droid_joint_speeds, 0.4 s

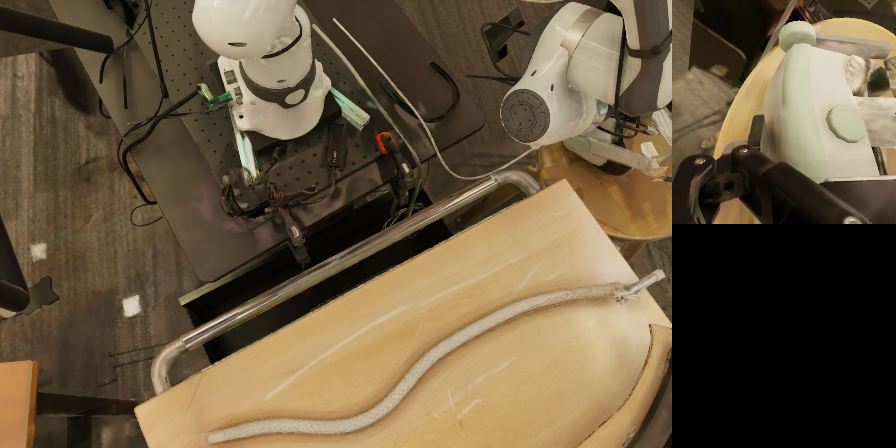R joints 43 21 7 -137 119 142 -8, 284 488 686, -7 81 -58, 83 37 41, 87. Camera 507 -175 1514, -29 16 -95, 48 88 0

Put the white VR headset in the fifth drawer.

[0.00, 0.00, 0.00, -0.04, 0.04, -0.02, -0.05, 0.00]
